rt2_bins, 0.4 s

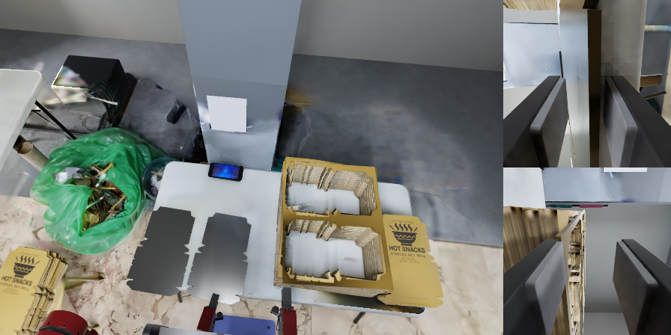R 243 -159 231, 100 7 -1, 1 0 100, 30. L 222 104 5, 96 -16 -24, -24 4 -97, 22. Camera 77 -28 1398, 49 3 -87, 10 -99 2

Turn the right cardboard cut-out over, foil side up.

0 128 128 128 128 128 128 155 121 129 129 128 128 128 160
